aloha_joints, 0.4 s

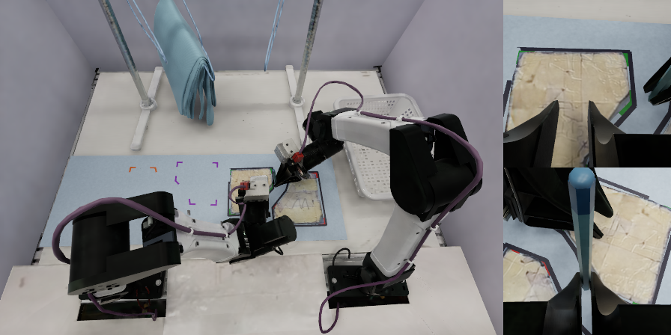R joints 18 113 69 -59 -62 -106, 253 -83 67, -37 81 -45, 91 42 1, 7. L joints -76 113 49 16 -71 -50, 236 -16 46, 97 2 -25, 3 -100 5, 24. Camera -10 7 692, 44 -3 -90, -1 -100 3
[-1.326, 1.979, 0.851, 0.271, -1.236, -0.877, 0.26, 0.308, 1.975, 1.204, -1.036, -1.090, -1.847, 0.08]

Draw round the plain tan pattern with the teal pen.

[-1.343, 1.943, 0.846, 0.191, -1.247, -0.920, 0.26, 0.344, 1.938, 1.171, -0.807, -1.130, -1.619, 0.00]
